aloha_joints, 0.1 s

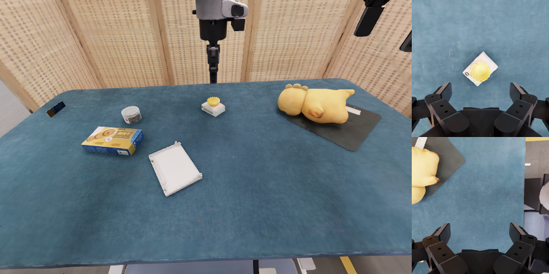R joints 0 -39 0 -154 1 113 46, 328 -247 292, -2 1 -100, -100 2 2, 85. L joints -18 26 -6 -107 4 132 19, 586 -4 137, 0 0 -100, -100 -1 0, 85. Camera 54 -6 356, 73 5 -68, 3 -100 -4
[-0.309, 0.446, -0.108, -1.861, 0.062, 2.301, 0.325, 1.00, 0.003, -0.688, -0.003, -2.688, 0.013, 1.978, 0.795, 1.00]

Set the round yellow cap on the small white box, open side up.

done
